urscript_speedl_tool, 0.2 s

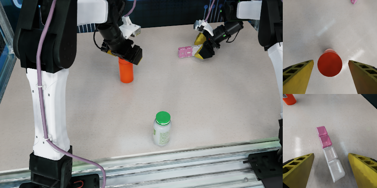R 232 595 874, -71 70 10, 14 0 99, 81. L -60 517 708, 24 91 35, 83 -1 -56, 82. Camera 620, 0 70 71, 100 1 0

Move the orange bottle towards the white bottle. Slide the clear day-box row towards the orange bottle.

speedl(in_tool([-0.004, 0.001, 0.002, 0.00, 0.00, 0.00]), a=5) # right
rq_move(36) # right
speedl(in_tool([0.005, 0.004, 0.000, 0.00, 0.01, 0.00]), a=5) # left
rq_move(34) # left
